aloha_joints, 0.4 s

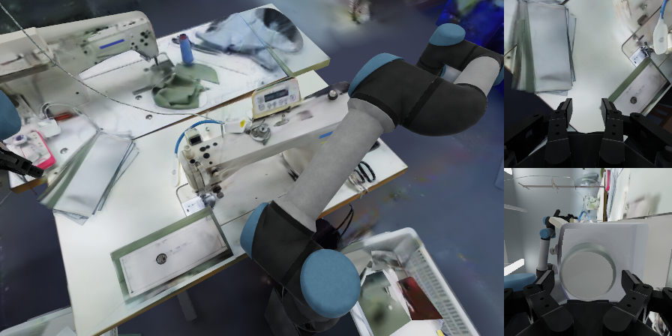R joints -251 -27 41 -14 -70 270, 382 -623 177, 0 100 1, 0 1 -100, 85. L joints -181 -91 103 -103 -107 42, 482 254 291, 2 -30 -95, -69 -70 20, 38. Camera -28 -13 810, 47 -25 -85, -47 -88 0
[-3.155, -1.595, 1.794, -1.801, -1.874, 0.738, 0.45, -4.374, -0.469, 0.709, -0.237, -1.228, 4.710, 1.00]

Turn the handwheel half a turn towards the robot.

[-3.155, -1.595, 1.794, -1.801, -1.874, 0.738, 0.45, -4.368, -0.498, 0.767, -0.265, -1.222, 4.710, 0.92]
